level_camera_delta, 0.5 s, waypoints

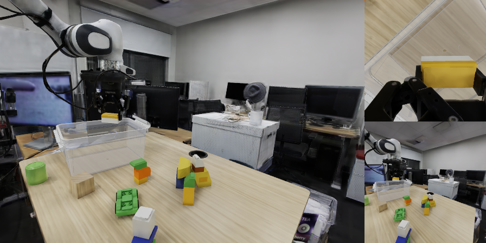R -275 161 688, -3 100 0, -100 -3 4, 64. Camera 356, 1 23 97, 100 -5 0

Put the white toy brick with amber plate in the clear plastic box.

R406621525501424497460
